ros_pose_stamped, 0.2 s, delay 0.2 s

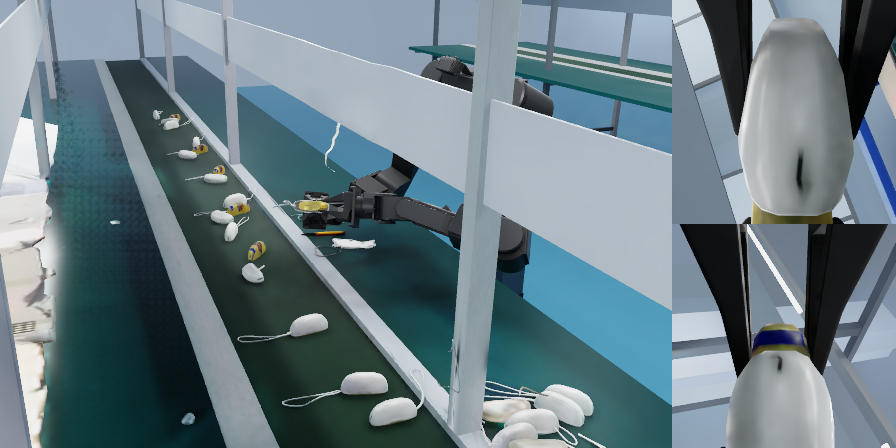R 479 11 211, 29 86 42, -21 -37 91, 29. L 473 56 228, 82 -57 -5, 18 34 -92, 21. Camera 1038 1681 808, -33 -88 -34, -94 35 0
right_pose: {position: {x: 0.4793, y: 0.0106, z: 0.2114}, orientation: {x: 0.067, y: 0.536, z: 0.824, w: 0.172}}
right_gripper: {position: 0.0294}
left_pose: {position: {x: 0.4729, y: 0.0559, z: 0.2279}, orientation: {x: -0.203, y: 0.694, z: -0.539, w: 0.432}}
left_gripper: {position: 0.0213}

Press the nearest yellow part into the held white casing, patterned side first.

right_pose: {position: {x: 0.4791, y: 0.0106, z: 0.2113}, orientation: {x: 0.066, y: 0.539, z: 0.822, w: 0.169}}
right_gripper: {position: 0.0164}
left_pose: {position: {x: 0.4707, y: 0.0463, z: 0.2241}, orientation: {x: -0.204, y: 0.700, z: -0.530, w: 0.434}}
left_gripper: {position: 0.0147}
